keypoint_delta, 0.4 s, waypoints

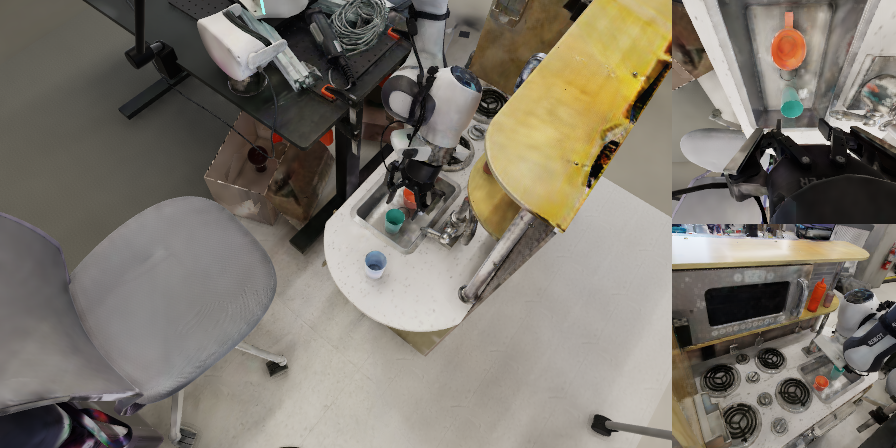R 159 888 495, -22 94 -27, 77 0 -64, 68. Camera 934, 0 89 45, 100 0 0

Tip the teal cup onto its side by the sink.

R495494512496500510498501498
